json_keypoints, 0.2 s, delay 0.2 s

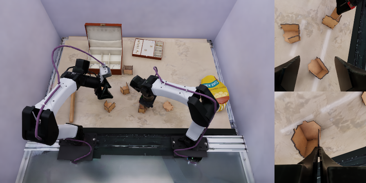R 188 -63 67, 21 -11 -97, -43 -90 1, 2. L 232 135 151, 13 -84 -52, -93 -28 22, 69. Camera -193 -7 960, 47 0 -88, 3 -100 2
{"right": {"points": [163.4, -50.4, 183.4, 193.2, -53.0, 66.7, 183.7, -73.2, 66.9]}, "left": {"points": [216.9, 236.0, 213.8, 191.1, 122.4, 160.9, 273.8, 147.5, 141.0]}}

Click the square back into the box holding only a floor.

{"right": {"points": [162.4, -51.5, 177.5, 191.7, -55.7, 60.8, 183.1, -73.8, 61.0]}, "left": {"points": [217.1, 235.9, 213.9, 191.2, 122.3, 161.0, 274.2, 147.5, 141.1]}}
